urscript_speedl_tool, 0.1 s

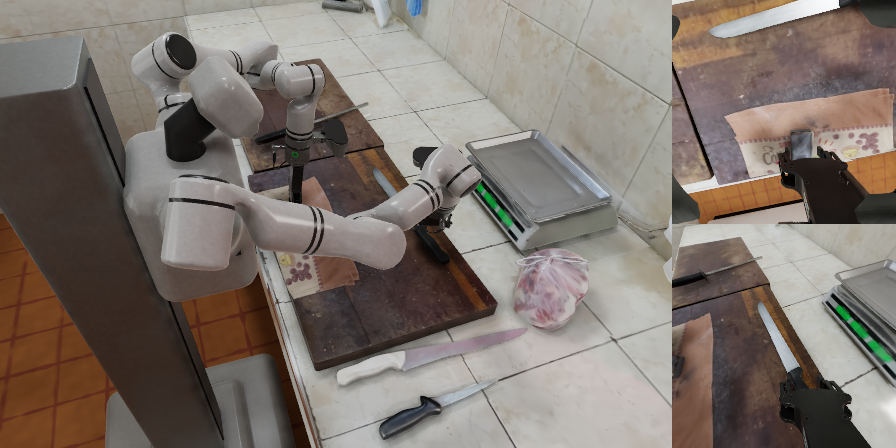R 213 790 825, 2 87 50, 100 0 -5, 55. L -105 785 882, -13 99 -2, 15 0 -99, 62. Camera 867, 0 69 72, 100 0 0

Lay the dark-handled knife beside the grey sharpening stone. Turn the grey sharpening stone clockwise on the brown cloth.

speedl(in_tool([-0.031, -0.008, 0.048, 0.00, 0.00, 0.00]), a=5) # right
rq_move(31) # right
speedl(in_tool([0.005, -0.001, 0.046, 0.00, 0.00, 0.00]), a=5) # left
rq_move(0) # left
